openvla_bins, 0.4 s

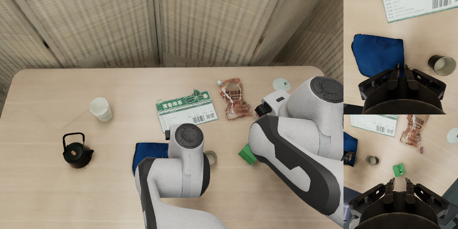R 306 85 757, 1 41 91, 89 -43 18, 32. L 23 179 870, -6 39 92, 99 -7 9, 10. Camera 903, -1 -41 -91

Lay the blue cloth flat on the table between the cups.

128 128 128 128 128 128 95 136 125 130 127 130 132 0
